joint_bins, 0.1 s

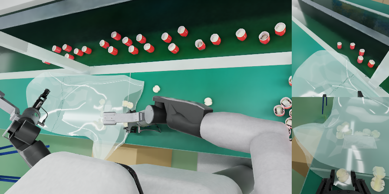R joints 36 -11 -87 -66 27 23 17, 197 369 18, -10 82 -56, 99 11 -1, 34. L joints 26 30 -59 -117 -72 65 38, 263 667 205, 51 57 -64, 75 -67 0, 70. Camera 155 -208 866, 15 50 -85, 9 -87 -49

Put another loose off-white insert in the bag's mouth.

129 128 126 128 130 127 127 129 128 128 128 128 128 128 128 255
